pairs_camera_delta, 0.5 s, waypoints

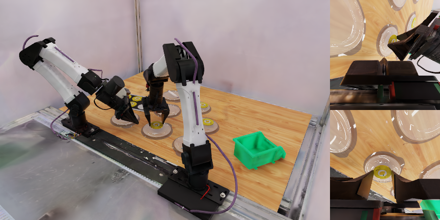R -41 51 1107, -8 71 70, 97 -10 22, 58. L -127 46 1069, 71 49 51, 70 -59 -40, 0. Camera 621, 0 -87 -49

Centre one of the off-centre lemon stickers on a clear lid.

R: position x=+3 y=+9 z=-1 rotation rx=-1.2 ry=+1.0 rz=-0.8 grip=-7 | L: position x=+0 y=+0 z=+0 rotation rx=+0.0 ry=+0.0 rz=+0.1
